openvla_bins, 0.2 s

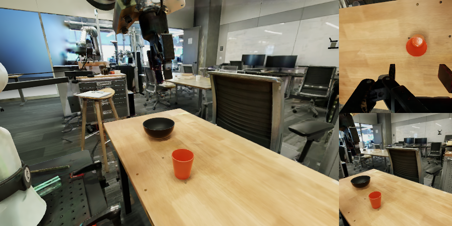R -16 -96 439, 18 97 14, -39 -6 92, 62. Camera 395, 0 -94 -33

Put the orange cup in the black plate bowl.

135 155 149 131 121 130 98
